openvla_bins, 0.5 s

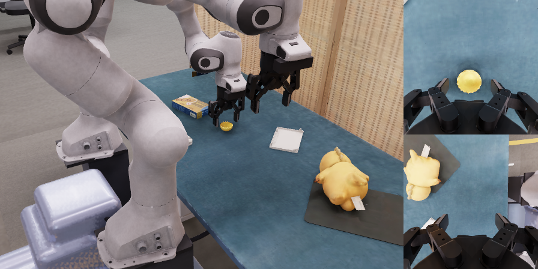R 176 -71 1055, -1 84 54, -90 22 -37, 85. L 90 -48 1526, 0 86 52, -88 24 -40, 76. Camera 786, 0 -85 -52

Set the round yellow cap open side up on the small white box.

128 128 128 128 128 128 255 128 133 131 128 127 129 94
